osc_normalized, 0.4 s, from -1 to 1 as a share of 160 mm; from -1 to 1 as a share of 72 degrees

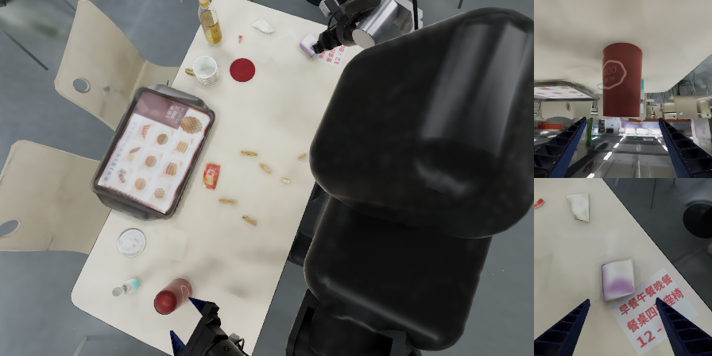R 236 -536 76, 51 -28 -82, -49 -87 0, 84. L 270 408 131, 76 -6 -65, 8 100 0, 94. Camera 161 97 928, 7 -15 -99, -92 -40 0

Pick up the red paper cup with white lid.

[0.000, 0.000, 0.000, 0.000, 0.000, 0.000, -0.61, 0.190, -0.027, -0.160, 0.000, 0.000, -0.001, -0.80]
